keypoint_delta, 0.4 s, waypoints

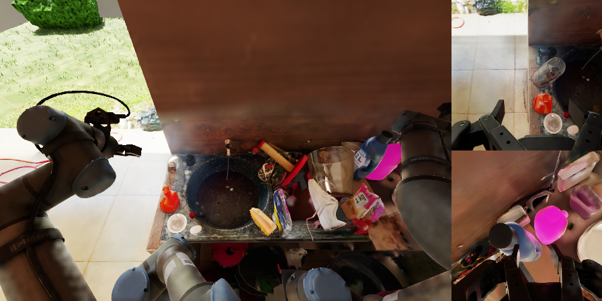R 774 569 543, 13 87 47, 79 20 -58, 46. L -360 491 411, -2 87 48, 100 2 0, 88. Camera 911, -1 75 66, 100 1 0

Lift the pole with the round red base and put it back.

R320529507469513470457518472
